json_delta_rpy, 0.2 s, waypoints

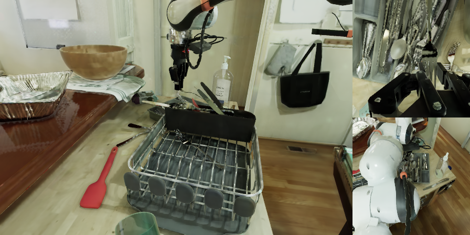R 722 -160 178, -1 1 -100, 2 100 1, 24. Camera 384 611 454, 37 -82 -45, -91 -42 3

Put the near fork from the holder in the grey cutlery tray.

{"arm": {"position": {"x": 25.7, "y": 11.5, "z": -41.1}, "rotation": {"roll": -0.1, "pitch": 2.1, "yaw": 1.0}, "grip": 0.00}}
